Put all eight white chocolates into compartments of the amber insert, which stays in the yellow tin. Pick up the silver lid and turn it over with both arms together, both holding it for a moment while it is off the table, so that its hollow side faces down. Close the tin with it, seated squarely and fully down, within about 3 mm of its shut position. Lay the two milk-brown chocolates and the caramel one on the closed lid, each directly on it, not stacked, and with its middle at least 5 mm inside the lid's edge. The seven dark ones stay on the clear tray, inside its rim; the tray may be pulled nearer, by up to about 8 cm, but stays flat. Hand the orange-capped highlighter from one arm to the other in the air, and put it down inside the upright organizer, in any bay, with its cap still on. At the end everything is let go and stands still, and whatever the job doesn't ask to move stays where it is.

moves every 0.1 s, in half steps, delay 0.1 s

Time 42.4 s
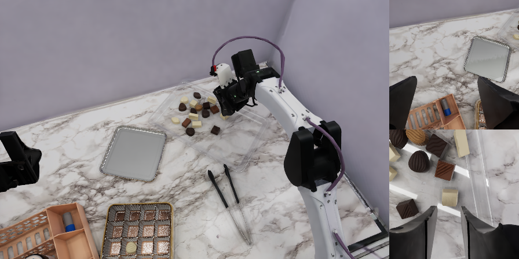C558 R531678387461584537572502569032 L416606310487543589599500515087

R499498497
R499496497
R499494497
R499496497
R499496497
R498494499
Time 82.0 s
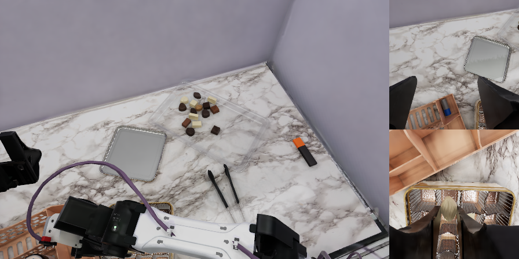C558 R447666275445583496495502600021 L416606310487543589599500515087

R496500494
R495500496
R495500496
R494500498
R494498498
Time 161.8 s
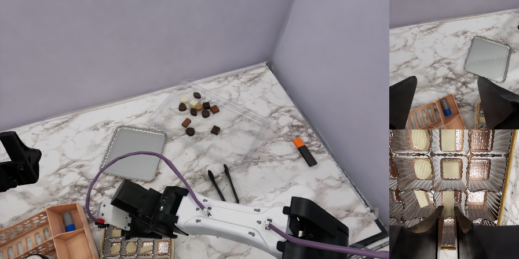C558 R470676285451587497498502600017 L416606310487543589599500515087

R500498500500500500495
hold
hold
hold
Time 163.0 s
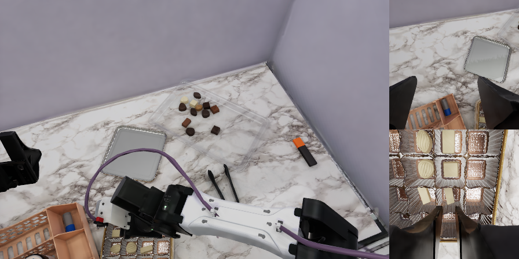C558 R470669285446584498498500600017 L416606310487543589599500515087

R494414563504512520500
R490442587501518517500
R485454601501520515500
R485468575500514513500
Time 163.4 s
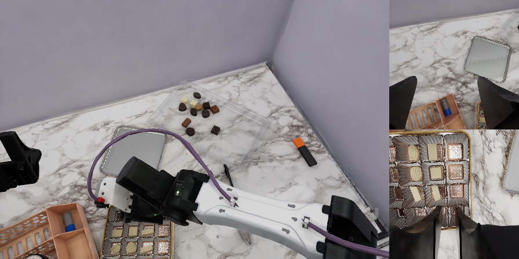C558 R470658294439579504504498600017 L416606310487543589599500515087

R484484573499514510500
R486492573497514508500
R484488592499516510500
R485482582500514513500
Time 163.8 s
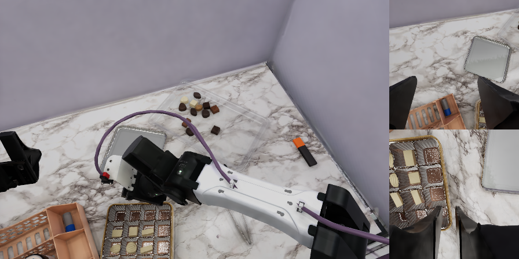C558 R469658305438578509512498599017 L416606310487543589599500515087

R492482582500516513500
R492480580500514513500
R488478593501516515500
R487478582502514513500
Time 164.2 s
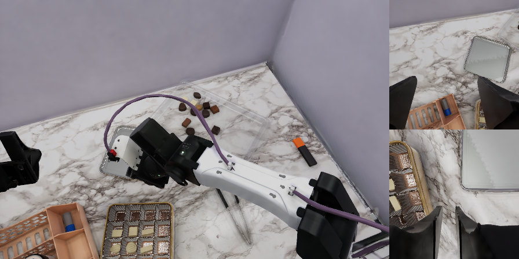C558 R470659317438577514520499598017 L416606310487543589599500515087

R495482585502516513500
R497482583502516513500
R498482594501516515500
R497480583502514513500
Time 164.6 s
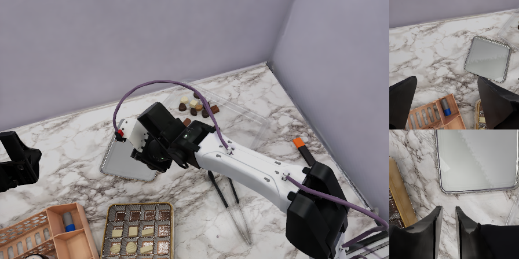C558 R472659328437576519528499596017 L416606310487543589599500515087

R502480587504514514500
R506482584504514514500
R508482591503516516500
R504482582504514514500
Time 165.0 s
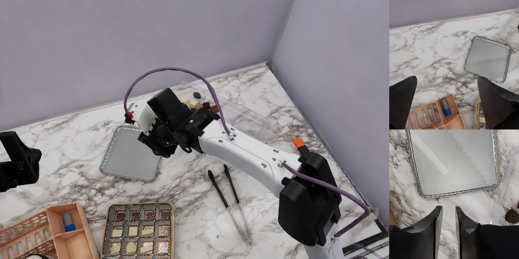C558 R475660340437574523535500594017 L416606310487543589599500515087

R509482585504514514500
R511482586506514515500
R516482592506514515500
R514482578506512515500
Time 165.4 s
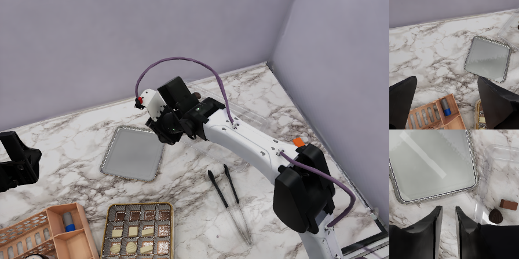C558 R478661351437573528542500591017 L416606310487543589599500515087

R519484582506514515500
R521484583506514515500
R522482592508514515500
R518482580508512513500
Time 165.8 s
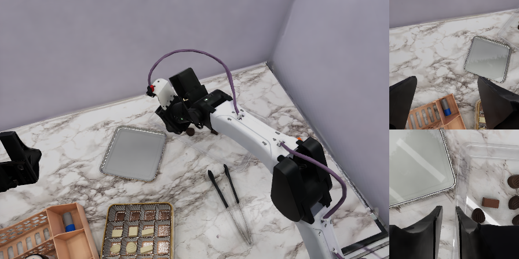C558 R483663362438571533548501588017 L416606310487543589599500515087

R526484580506514513500
R528484579506514513500
R532484589508514513500
R528484575506512513500
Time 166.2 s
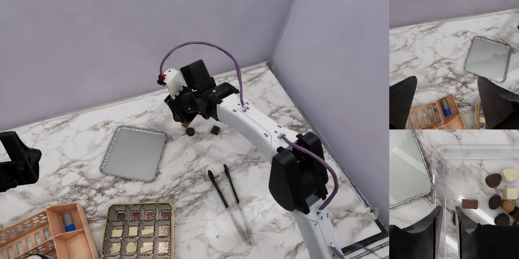C558 R488664373439569539554501584017 L416606310487543589599500515087

R533486577506512513500
R536486575506514513500
R540486583508514513500
R534486568507512511500
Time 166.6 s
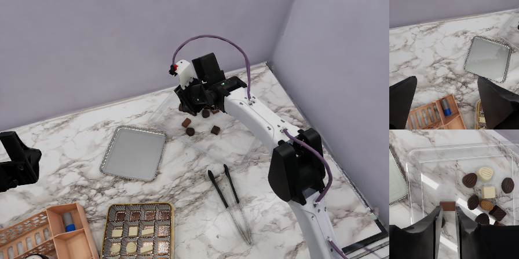C558 R495665383440567544560502580017 L416606310487543589599500515087

R534496568507512511500
R530504563505510510500
R525508559505508510500
R522508554506508508500
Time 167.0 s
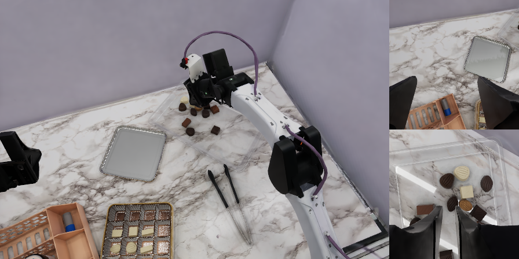C558 R501668392442565548565502576017 L416606310487543589599500515087

R514510540506506508500
R503506530506504506500
R494502525506502506500
R491500522506500506500
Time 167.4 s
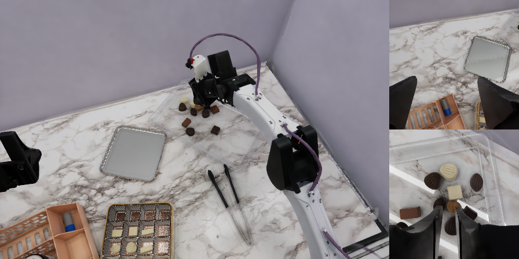C558 R504673396443566549567503574017 L416606310487543589599500515087

R491500522506500506500
R491496520506500506500
R491492522508500507500
R491492522508500507500
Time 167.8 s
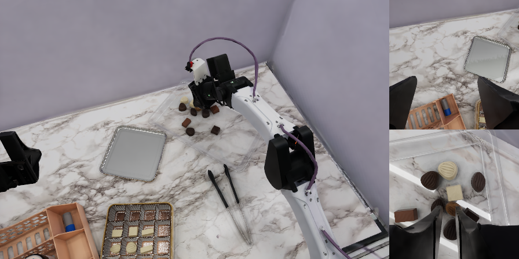C558 R504677396443567548567503574017 L416606310487543589599500515087

R491488522508500507500
R491484520508500507500
R492478518508500507500
R492474516508500507500
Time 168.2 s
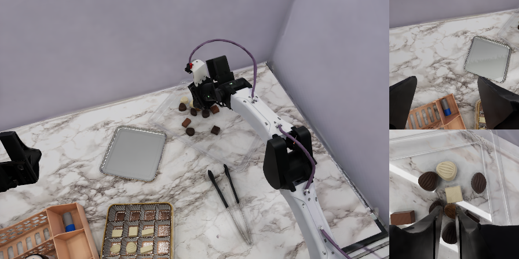C558 R504679397444567548567503574017 L416606310487543589599500515087

R492474518508500507500
R492474518508500507500
R492476516508500507500
R497486509504502506500
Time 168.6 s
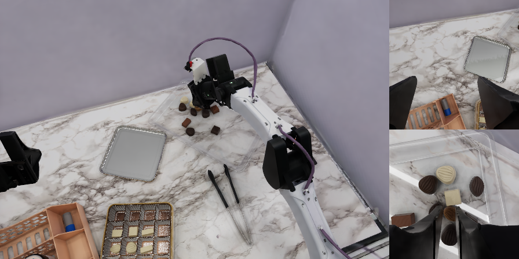C558 R503677398442565550567503574017 L416606310487543589599500515087

R501498504
hold
R505506497
R506506496
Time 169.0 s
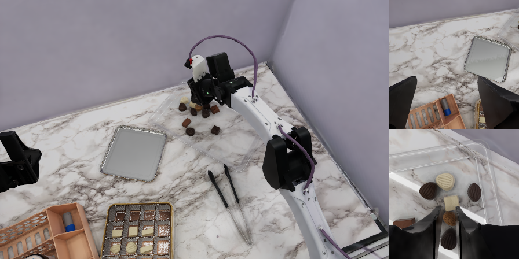C558 R502675399441562552567503574017 L416606310487543589599500515087

R506508496
R506504496
R503496499
R501492498
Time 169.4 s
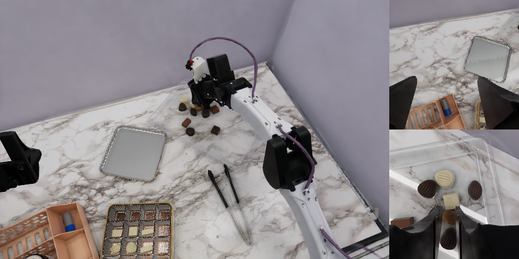C558 R503677399442563551568503573017 L416606310487543589599500515087

R501492498
R501494498
R500490500
R499488502
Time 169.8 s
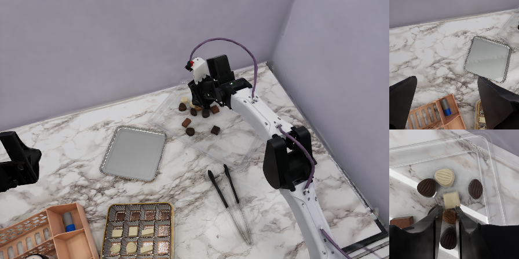C558 R503678399442564551568504573017 L416606310487543589599500515087

R499486502
R499486502
R499486502
R499486502
R499488502
R499488502
R492498506504498501523
R489508509506498502523
R484514511508498503518
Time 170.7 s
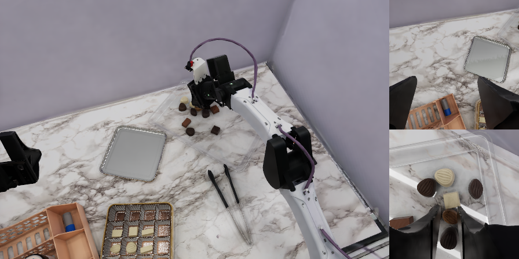C558 R503678399442564551568504573022 L416606310487543589599500515087

R484516511508498503500
R484524511506498502500
R482532509504498501500
R480540508504498501500
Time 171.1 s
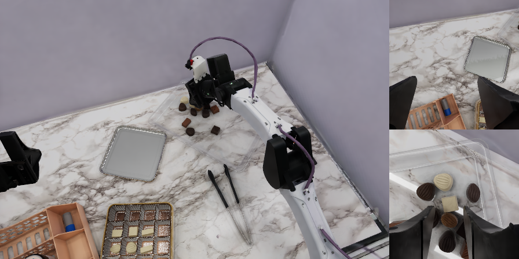C558 R503676400441561552568502574039 L416606310487543589599500515087

R480546510
R482552511
R482558509
R485560506
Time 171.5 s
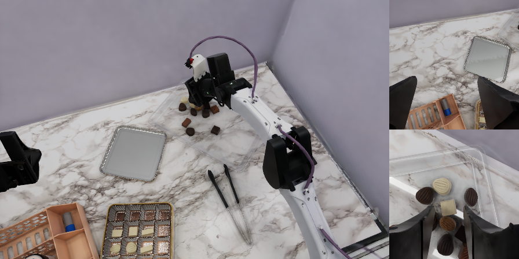C558 R502675401440559554568501574039 L416606310487543589599500515087

R487560502
R490558499
R490554499
R490552499
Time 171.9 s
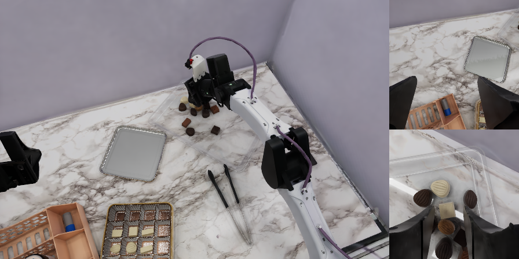C558 R501677403440559555568501574039 L416606310487543589599500515087

R493540496
R492518497
R492492499
R494486500
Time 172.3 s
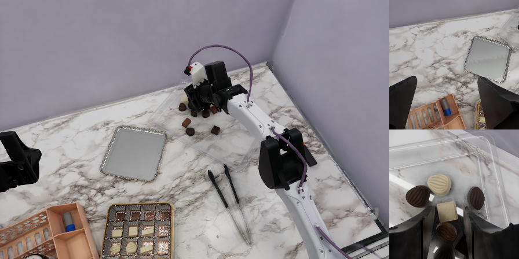C558 R501685402441561553568502574039 L416606310487543589599500515087

R497486501
R501488503
R503490503
R504490501
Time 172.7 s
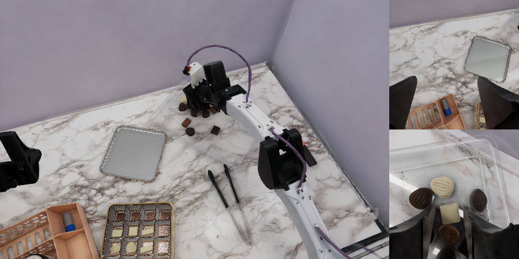C558 R500684402440561553567502574039 L416606310487543589599500515087

R504490501
R504490501
R504490501
R504492501
R502492501
R502492501
R502492501
R502492501
R500492500
R500492500
R500492500
R500492500
R500492500501500503472
R500492500501500503472
R500494500501500503478
R498498499502500501488
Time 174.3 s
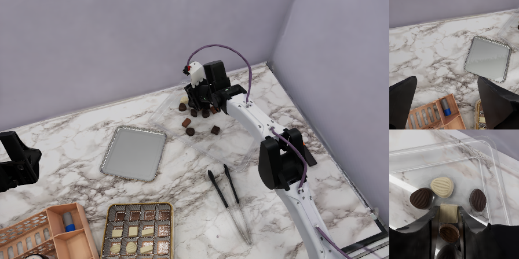C558 R500684402440560553567502574024 L416606310487543589599500515087

R498506499500500500488
R499508497498500499488
R501506498
R500506500
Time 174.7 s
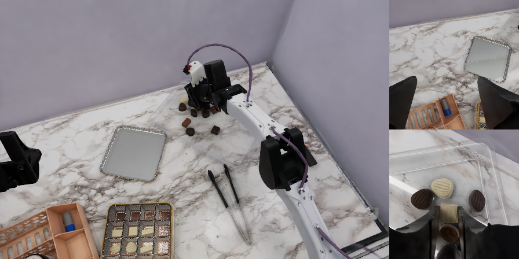C558 R500683402440559554568501574024 L416606310487543589599500515087

R501506498
R500506500
R500506500
R500506500
R500504500
R500504500
R500504500
R500506500
R503510499
R503514497
R501516496
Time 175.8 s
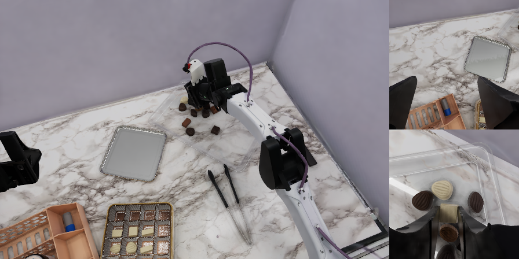C558 R500681402440559554568501574024 L416606310487543589599500515087

R501516496
R501516496
R503514497
R501514496
R501514496
R501514496
R501514496
R501514496
R501512498
R502508501
R502504501
hold
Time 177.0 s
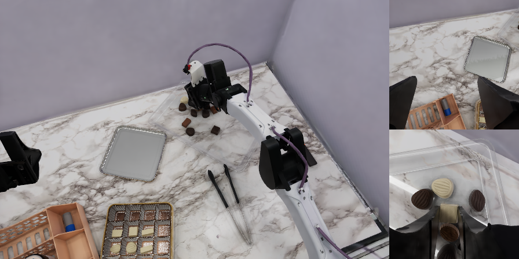C558 R500682402440560554568502574024 L416606310487543589599500515087

R501476498502500501490
R503446497506500502490
R502418488508498503490
R500386481509498505490
R486370460509494503490
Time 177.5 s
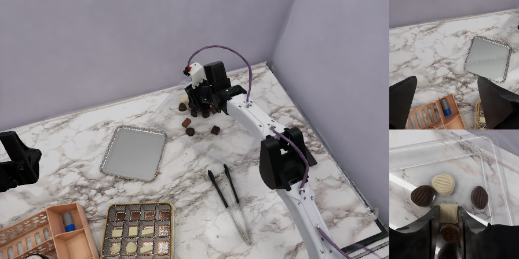C558 R501684400441561552568503574024 L416606310487543589599500515087

R474364445511492504490
R463372433510490501490
R453388421510488501490
R449402418510486501490
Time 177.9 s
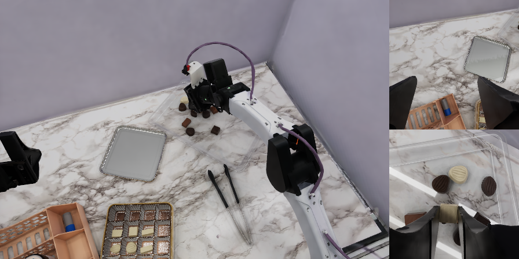C558 R499676392440563549566503575024 L416606310487543589599500515087

R457418414509486499490
R470420444512490502490
R473416449514492503490
R474412445514492503490
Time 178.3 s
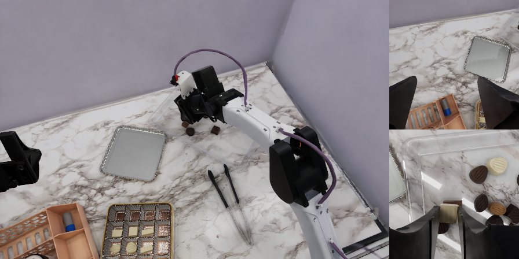C558 R493674378439567543561505579024 L416606310487543589599500515087

R473412428513490500490
R471412442514490503490
R470412437514488503490
R475418435512488502490
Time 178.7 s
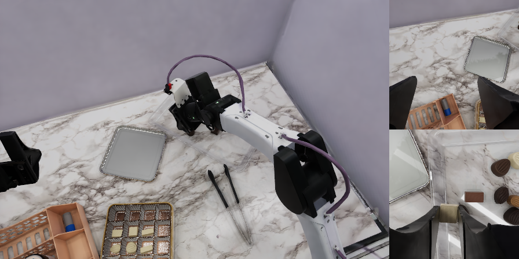C558 R490671368439569539557504582024 L416606310487543589599500515087

R482428420511488499490
R485428438510490501490
R482426433510488501490
R483428431510488501490
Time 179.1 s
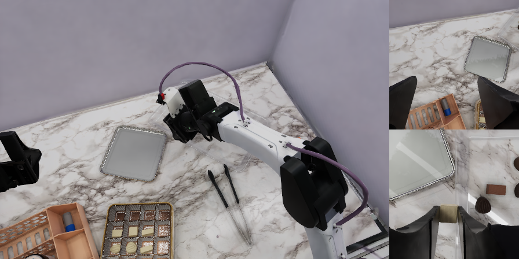C558 R488669358439571536554503584024 L416606310487543589599500515087

R491436415507486498490
R491440427507488498490
R489440427509486499490
R489442425509486499490
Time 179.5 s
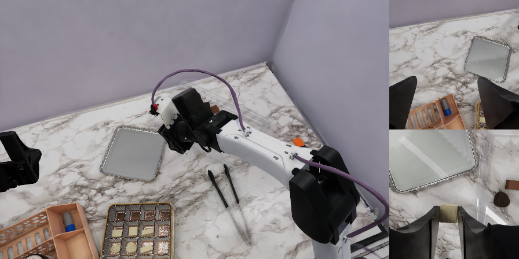C558 R485665346438572532548503588024 L416606310487543589599500515087

R494448411506484496490
R492448428507486498490
R491446425507486498490
R494452422507484498490
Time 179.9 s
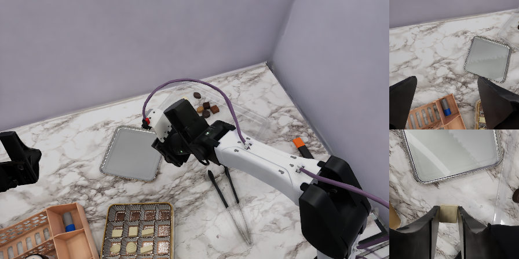C558 R483664335439574527543502590024 L416606310487543589599500515087

R496456410506482496490
R496458425507484498490
R494458424506484500490
R494460424506484500490
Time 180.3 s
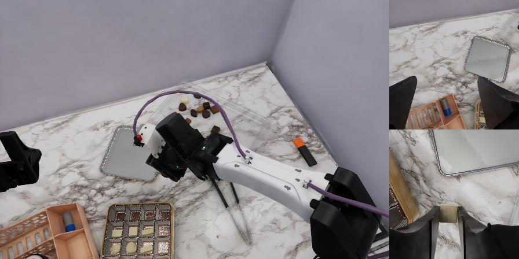C558 R481663322439576522535502593024 L416606310487543589599500515087

R493464413506480500490
R492462428506482500490
R492462423506482500490
R494464424506482500490
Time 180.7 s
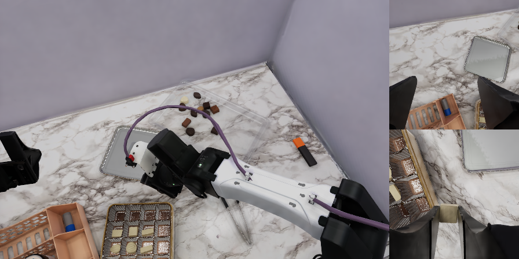C558 R479662311439577517528501596024 L416606310487543589599500515087

R494468411506480500490
R496468425506482502490
R498468425506482502490
R499470428506482502490
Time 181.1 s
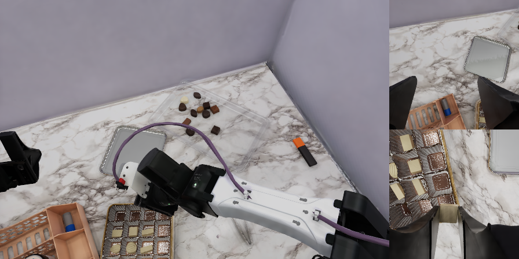C558 R477663298439579511518500598024 L416606310487543589599500515087

R498472413506478502490
R498470425505480504490
R501472429504482501490
R504474442504484501490
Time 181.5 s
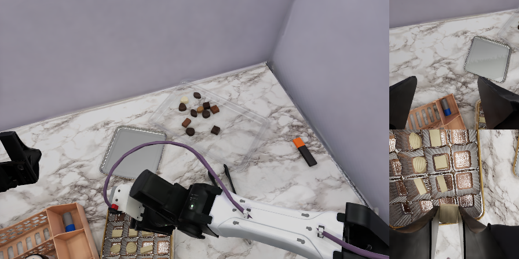C558 R476663288440580506510500599024 L416606310487543589599500515087

R506476443504484501490
R508478444504484501490
R509476454503488503490
R508480471504492501490
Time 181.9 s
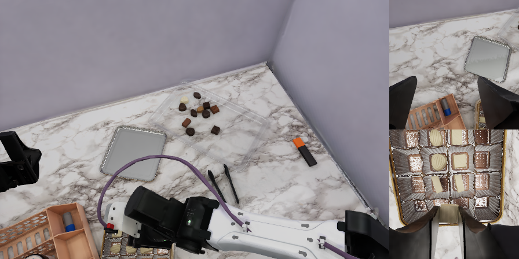C558 R475665279441581501503500600024 L416606310487543589599500515087

R508484484504494501490
R508488488
R508492488503496499490
R506496487
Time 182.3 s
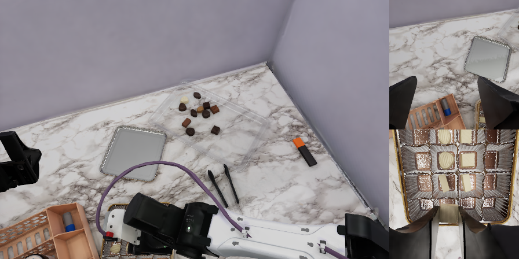C558 R476666276442581500501501600024 L416606310487543589599500515087

R501494490503496499490
R501498490
R503498492
R503498492
